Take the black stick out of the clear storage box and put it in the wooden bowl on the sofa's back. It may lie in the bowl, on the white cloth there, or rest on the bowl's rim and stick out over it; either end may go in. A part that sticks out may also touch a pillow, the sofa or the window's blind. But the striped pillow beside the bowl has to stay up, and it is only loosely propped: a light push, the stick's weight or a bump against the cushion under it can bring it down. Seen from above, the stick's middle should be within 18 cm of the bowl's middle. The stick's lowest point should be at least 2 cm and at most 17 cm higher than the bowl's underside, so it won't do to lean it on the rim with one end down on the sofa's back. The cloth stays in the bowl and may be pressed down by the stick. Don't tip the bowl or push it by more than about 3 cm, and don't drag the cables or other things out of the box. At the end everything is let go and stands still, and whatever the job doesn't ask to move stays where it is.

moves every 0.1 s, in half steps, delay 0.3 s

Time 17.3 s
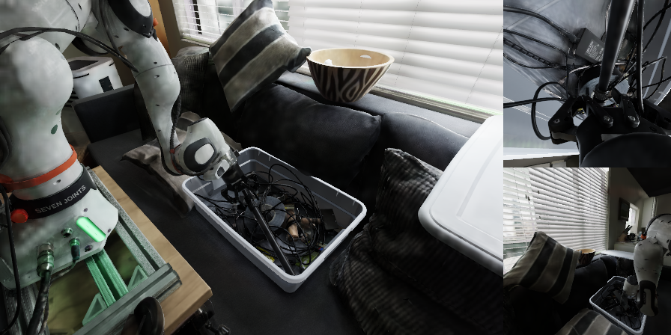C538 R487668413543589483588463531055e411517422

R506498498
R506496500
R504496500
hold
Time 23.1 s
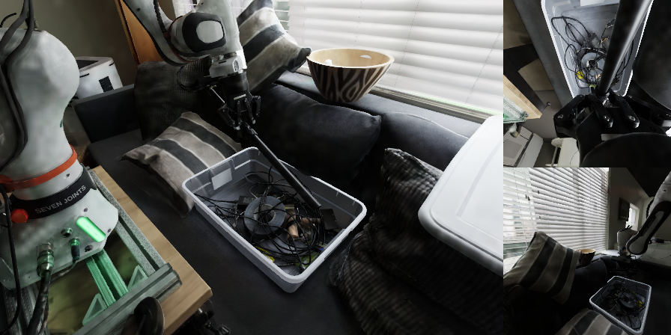C538 R488597416518596476581500559033e404454385

R514492503
R508500500
R502504498
R500504498
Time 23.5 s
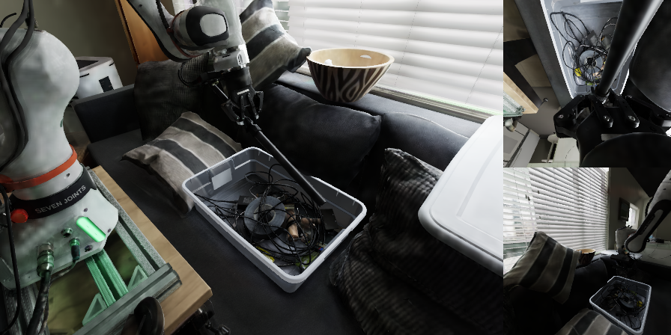C538 R491594417519595475578500562033e404454385

hold
hold
hold
hold
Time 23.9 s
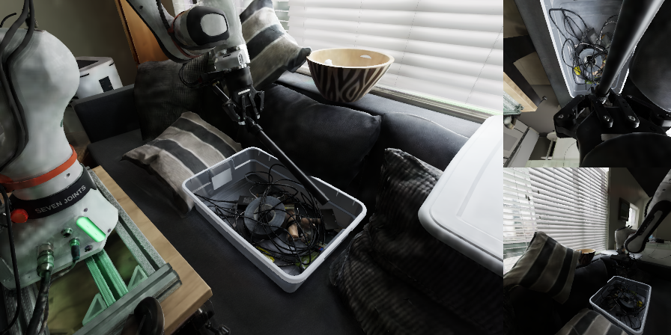C538 R492594417521594474578501563033e404455386

R506482508500494500490
R515466513500488498490
R529438522498476496490
R536416530496468496490
R540400536496460496490
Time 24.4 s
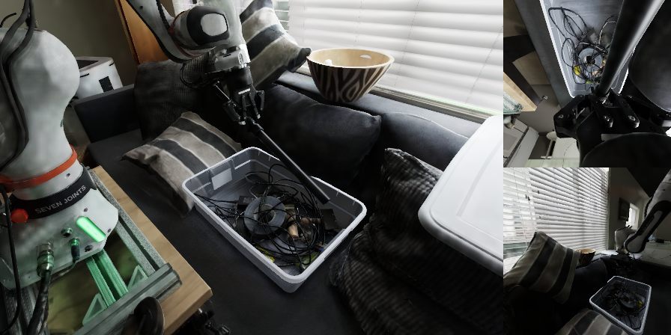C538 R493593418522594474577500564033e403455386

R540394540496456498490
R540396540496454498490
R540400540498454498490
R540406540498452498490
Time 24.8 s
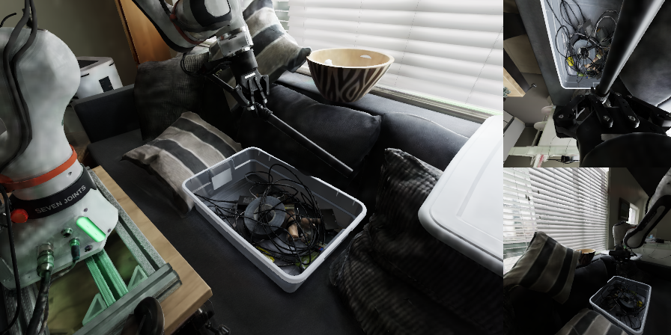C538 R500582422531592474566499575033e402453383

R541410542498452496490
R539416542498452496490
R539420544498450496490
R539426546500450496490
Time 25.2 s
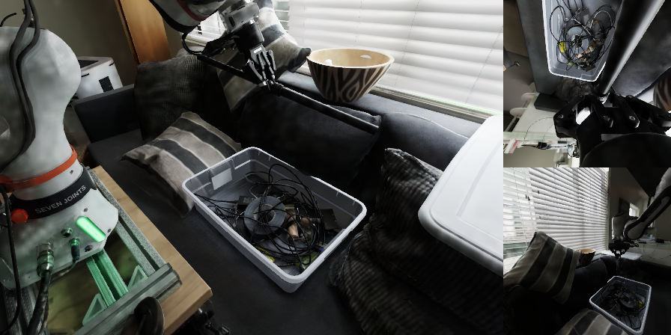C538 R508567427540589479547499588033e404449376

R541430548502448496490
R543434551504448496490
R545438551504446496490
R547442551506446494490
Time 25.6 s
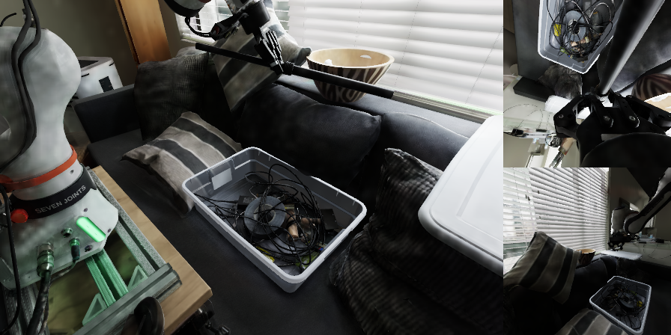C538 R516555432547587486525501597033e406447370

R547446553506446494490
R544450557506446494490
R542454560508448496490
R542458560508448496490
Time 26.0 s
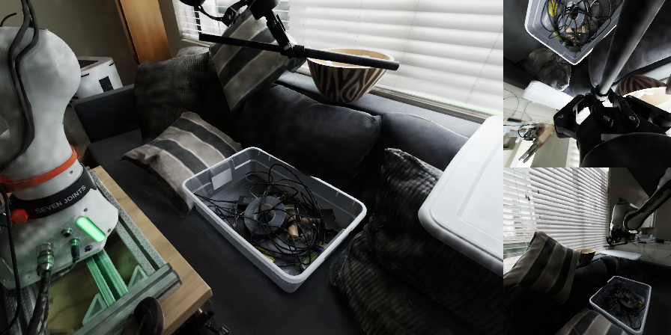C538 R523546437551586498501502600033e409446367

R544460559508448496490
R548464557508448494490
R552468557508448492490
R553474555507450490490
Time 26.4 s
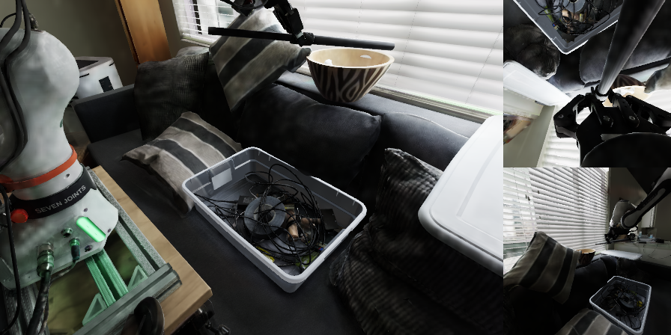C538 R530541443551585512476501597033e412446367

R555478555507450490490
R555482555505450490490
R557484555507450490490
R557486553508454492490
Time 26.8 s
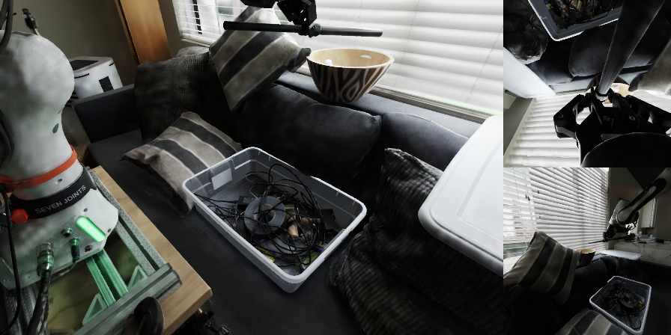C538 R535537449547584526452499588033e416447368

R555488551506456494490
R547488545506464494490
R541488542506470494490
R528490532506482496490
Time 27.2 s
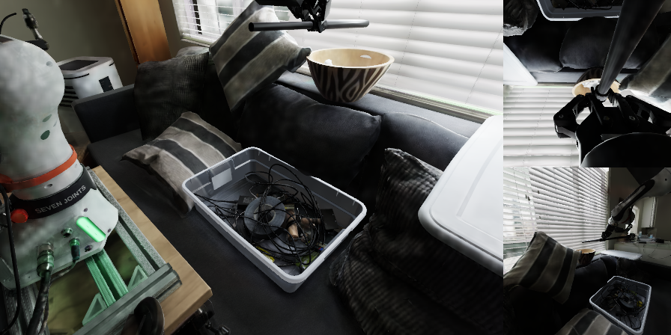C538 R542536455541583539432499573033e421450371

R518492525506490498490
R511494519506496498490
R509494517506498500490
R507494514
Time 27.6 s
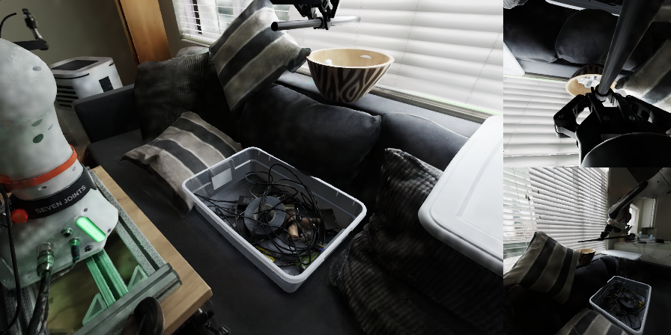C538 R546535458536582545422500562033e425452373

R509494511
R509494510
R506496506
R502498504
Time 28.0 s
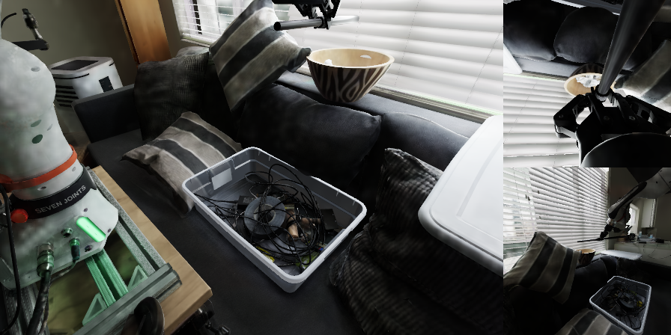C538 R547535459535582546421500561033e426453374

hold
hold
hold
hold
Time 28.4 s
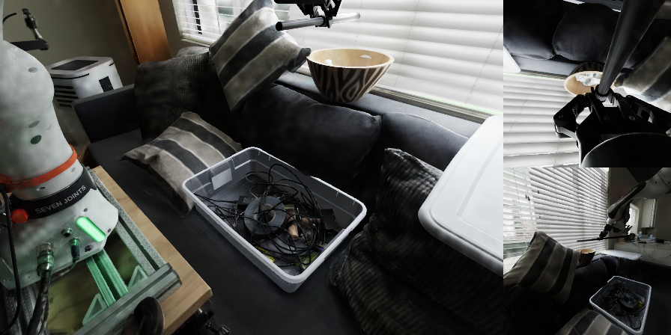C538 R548534460535581547421499561033e427453374

hold
R506518504496500500490
R513538509494502502490
R521560517488502505490
R529578522487502509490
R536586526485504511490
R540588526485506511490
